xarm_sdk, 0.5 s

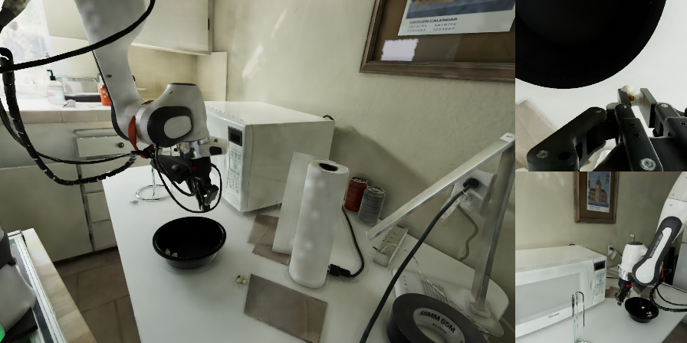R 461 17 76, 15 -4 -99, 3 100 -3, 17. Camera 55 -513 453, 72 60 -36, 66 -75 8
arm.set_servo_cartesian([461.3, 17.1, 76.1, -178.2, 8.9, 178.7])
arm.set_gripper_position(164)

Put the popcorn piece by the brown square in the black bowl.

arm.set_servo_cartesian([401.7, -41.1, 64.8, -179.7, 6.0, 180.5])
arm.set_gripper_position(4)
